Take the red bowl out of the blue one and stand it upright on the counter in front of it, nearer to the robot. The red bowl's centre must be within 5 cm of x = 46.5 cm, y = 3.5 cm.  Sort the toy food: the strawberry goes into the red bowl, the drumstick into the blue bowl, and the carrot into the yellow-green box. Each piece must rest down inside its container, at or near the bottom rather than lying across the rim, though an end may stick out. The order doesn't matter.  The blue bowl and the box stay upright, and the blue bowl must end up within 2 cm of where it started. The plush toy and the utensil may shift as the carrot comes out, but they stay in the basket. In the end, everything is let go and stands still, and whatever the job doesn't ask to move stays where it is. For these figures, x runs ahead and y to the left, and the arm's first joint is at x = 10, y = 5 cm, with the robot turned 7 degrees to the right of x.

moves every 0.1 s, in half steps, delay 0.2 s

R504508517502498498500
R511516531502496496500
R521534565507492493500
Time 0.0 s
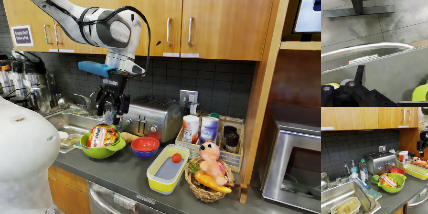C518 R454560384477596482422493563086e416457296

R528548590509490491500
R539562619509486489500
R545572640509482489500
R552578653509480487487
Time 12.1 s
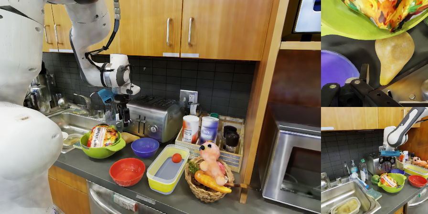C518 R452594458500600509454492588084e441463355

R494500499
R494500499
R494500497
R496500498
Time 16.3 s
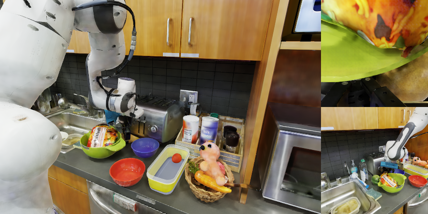C518 R453618459487598518472479594063e451474366

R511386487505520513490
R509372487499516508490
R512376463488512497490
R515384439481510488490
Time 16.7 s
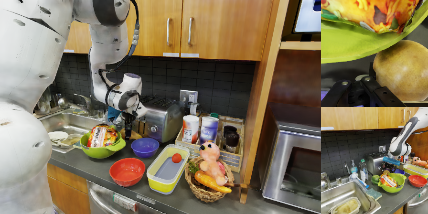C518 R456608459484596523483474595063e452469360

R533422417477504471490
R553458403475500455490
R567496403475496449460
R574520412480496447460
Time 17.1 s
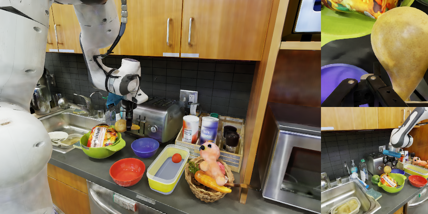C518 R461596452496599515482484597044e446463352

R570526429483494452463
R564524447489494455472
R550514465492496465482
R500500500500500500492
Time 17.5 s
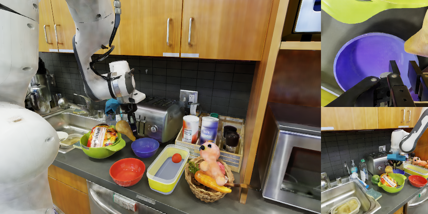C518 R472601440525597507476499597004e443461350

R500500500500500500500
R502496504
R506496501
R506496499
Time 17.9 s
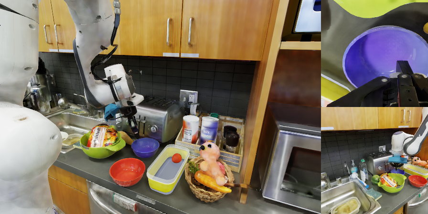C518 R472602440526596507476499597000e442461350

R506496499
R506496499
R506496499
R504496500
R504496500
